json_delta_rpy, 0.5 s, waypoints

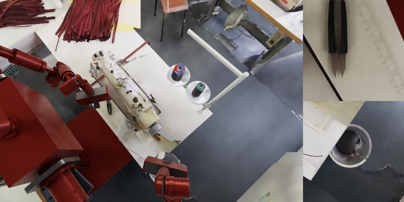R 327 -408 239, 26 6 -96, 59 -80 11, 94. L 237 42 87, -3 -16 -99, -89 45 -4, 94. Camera 293 -331 1153, 16 19 -97, 77 -64 0

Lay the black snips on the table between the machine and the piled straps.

{"right": {"position": {"x": 0.1, "y": -0.1, "z": 0.0}, "rotation": {"roll": 0.0, "pitch": 0.1, "yaw": 0.1}}, "left": {"position": {"x": 0.6, "y": 8.3, "z": -70.2}, "rotation": {"roll": 1.3, "pitch": -0.3, "yaw": -0.2}}}
